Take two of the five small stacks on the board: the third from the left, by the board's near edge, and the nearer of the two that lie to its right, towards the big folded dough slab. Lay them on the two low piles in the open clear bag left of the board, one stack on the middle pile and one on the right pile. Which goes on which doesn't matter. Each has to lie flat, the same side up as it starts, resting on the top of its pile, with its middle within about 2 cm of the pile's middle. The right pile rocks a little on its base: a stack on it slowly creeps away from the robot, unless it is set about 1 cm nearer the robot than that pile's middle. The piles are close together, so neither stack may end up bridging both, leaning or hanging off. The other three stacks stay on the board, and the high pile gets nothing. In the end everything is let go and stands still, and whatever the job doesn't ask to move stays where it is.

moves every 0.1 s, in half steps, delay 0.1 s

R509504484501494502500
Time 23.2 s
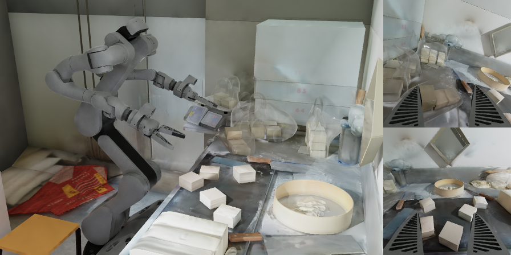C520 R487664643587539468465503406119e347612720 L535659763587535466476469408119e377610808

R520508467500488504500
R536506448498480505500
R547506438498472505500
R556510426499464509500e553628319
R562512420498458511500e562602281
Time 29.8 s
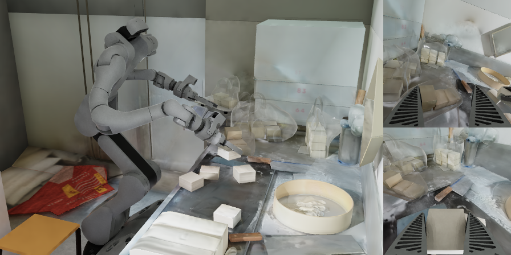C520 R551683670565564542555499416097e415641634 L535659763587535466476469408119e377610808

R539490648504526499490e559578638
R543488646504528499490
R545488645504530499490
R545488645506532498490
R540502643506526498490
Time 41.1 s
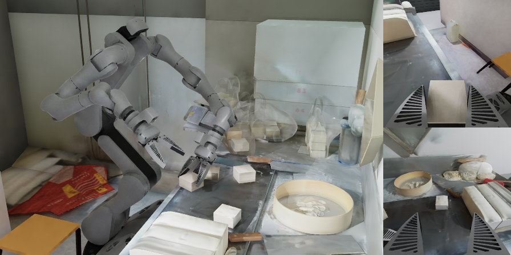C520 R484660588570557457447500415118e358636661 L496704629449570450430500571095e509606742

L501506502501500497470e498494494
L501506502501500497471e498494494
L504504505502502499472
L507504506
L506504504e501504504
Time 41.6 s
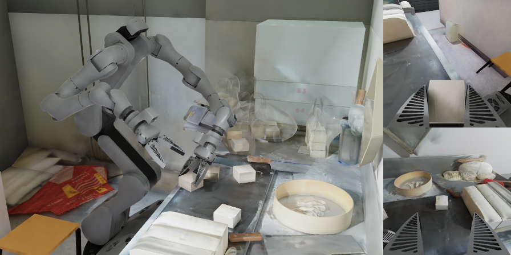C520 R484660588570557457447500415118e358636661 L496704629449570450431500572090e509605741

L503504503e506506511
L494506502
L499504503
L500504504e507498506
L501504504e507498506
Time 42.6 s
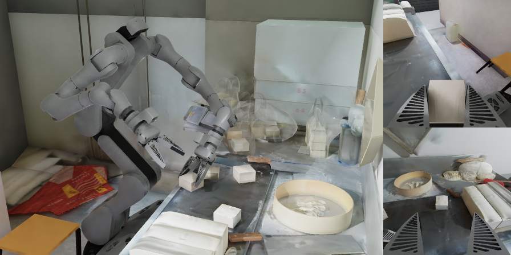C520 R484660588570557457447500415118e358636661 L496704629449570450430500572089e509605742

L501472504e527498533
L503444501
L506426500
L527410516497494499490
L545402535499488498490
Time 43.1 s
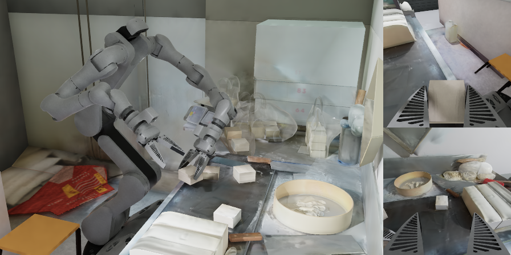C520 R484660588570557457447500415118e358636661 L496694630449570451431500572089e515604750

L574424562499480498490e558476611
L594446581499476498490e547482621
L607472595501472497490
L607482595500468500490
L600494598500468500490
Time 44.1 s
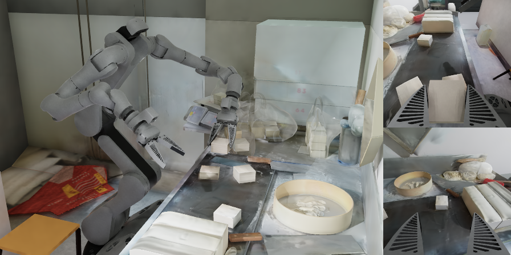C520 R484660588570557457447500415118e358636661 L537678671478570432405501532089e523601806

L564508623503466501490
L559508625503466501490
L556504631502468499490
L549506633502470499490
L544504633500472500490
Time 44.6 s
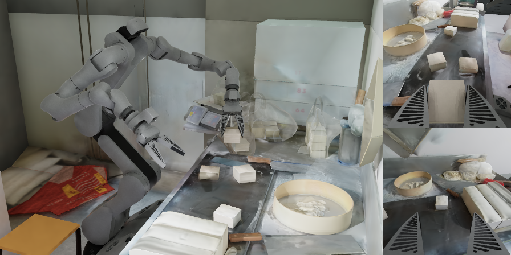C520 R484660588570557457447500415118e358636661 L554678703500570429400500500089e508597832

L538502633502474499490e425454574
L537506629502480499490e430452560
L522522624503484501490
L521524609503492501490
L528518594
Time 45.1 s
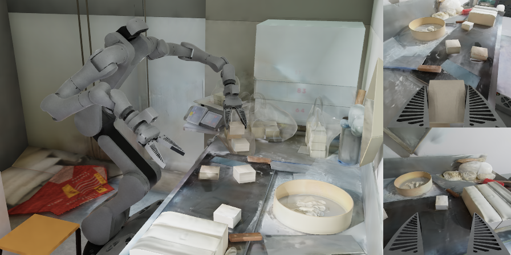C520 R484660588570557457447500415118e358636661 L561679730510570430401499484089e495587845

L522522560
L516526539
L508514516e491518503
L507500506e491516503
L494508502
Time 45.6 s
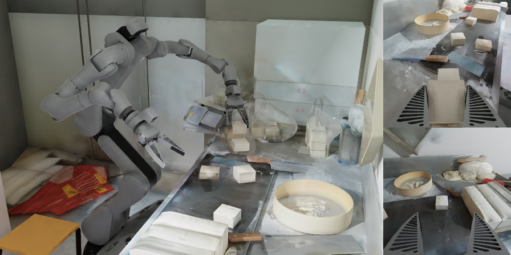C520 R484660588570557457447500415118e358636661 L565683741512570430401500484089e492584847

L497508503
L509494501
L509494501
L504496500
hold
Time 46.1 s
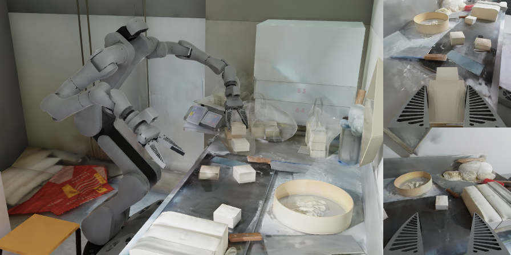C520 R484660588570557457447500415118e358636661 L564684741511571430401500484089e492585847

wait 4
L502504499
L503508501
L500512500
L497510499
L497510497e492536503
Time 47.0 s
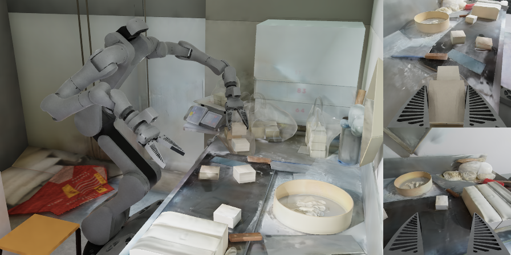C520 R484660588570557457447500415118e358636661 L565685742512571430401500484089e492587847

L499512498e491544503
L485530501500500506490
L485526501
L497512499
L499512498e492536501
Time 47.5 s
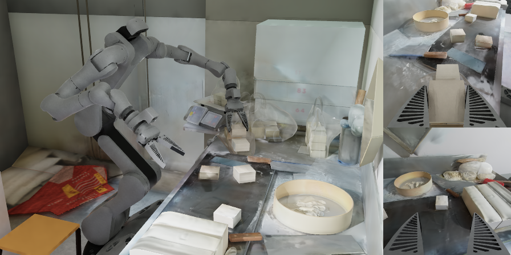C520 R484660588570557457447500415118e358636661 L565688742511571430401500485089e491593847

L499512498e489544500
L490520497
L489522498
L497514499
L497514499e493530498
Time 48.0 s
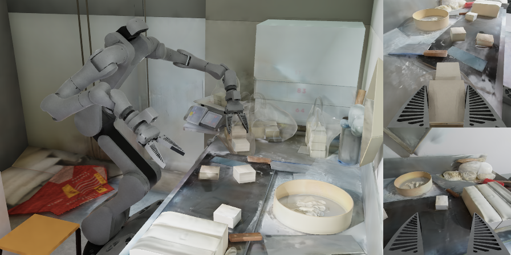C520 R484660588570557457447500415118e358636661 L565691742511571431401500484089e489599847

L499512496e492534496
L494516496
L493516498
L497514499
L497514497
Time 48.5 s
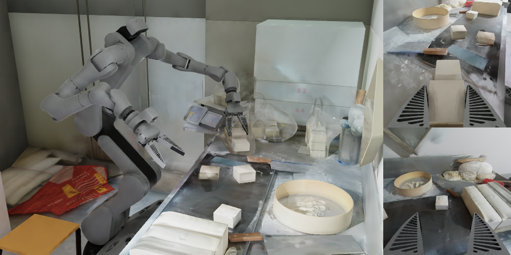C520 R484660588570557457447500415118e358636661 L565694742511571431401500484089e488603847

L499512496e496522495
L499510496e494524496
L496510495
L496512500
L498512501
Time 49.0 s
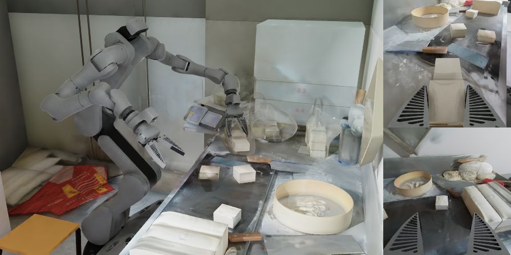C520 R484660588570557457447500415118e358636661 L565696742511571430401500485089e488607846

L497514497
L496508495
hold
hold
hold
L501500497500502500524
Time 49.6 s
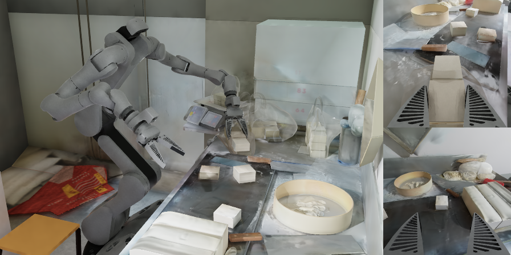C520 R484660588570557457447500415118e358636661 L564698742511571431401500484089e488608846

L501500497500502500524
L502498499500500500521
hold
hold
hold
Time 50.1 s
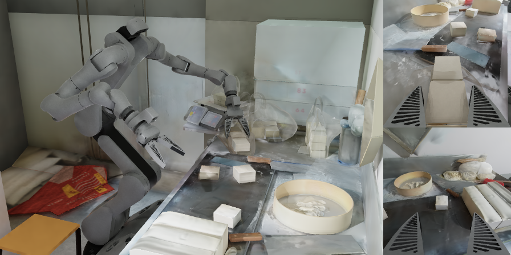C520 R484660588570557457447500415118e358636661 L565698742511571430401500485110e488607846

hold
L498486501500500500510
L498470501500500500510
L497448503498500501506
L496436508
L491430533
L486428554e463468526
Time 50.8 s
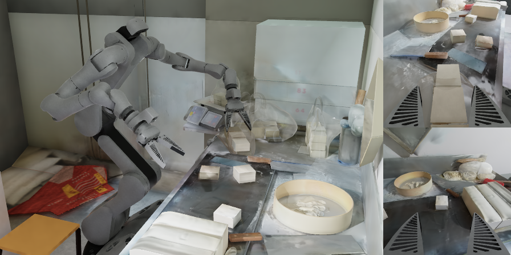C520 R484660588570557457447500415118e358636661 L566685743511570429401501485119e486602848

L479450565e458484524
L474472563
L476484551
L484490542
L492500524
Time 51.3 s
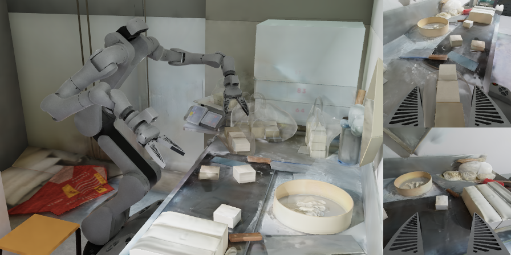C520 R484660588570557457447500415118e358636661 L563671756511570430401500485119e478597853

L495504510
L499502503
hold
hold
hold
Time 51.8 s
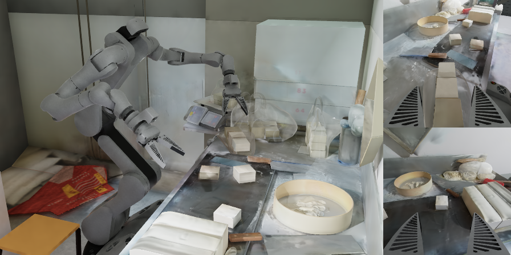C520 R484660588570557457447500415118e358636661 L562672758510571430401500485119e477596854

hold
hold
hold
hold
hold
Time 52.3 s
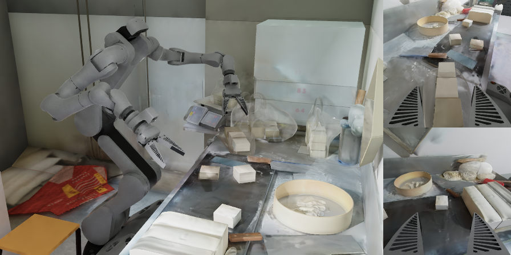C520 R484660588570557457447500415118e358636661 L562672758510571430401500485119e477596854

hold
hold
hold
hold
hold
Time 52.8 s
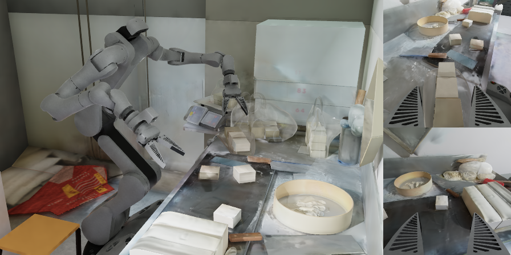C520 R484660588570557457447500415118e358636661 L562672758510571430401500485119e477596854

done
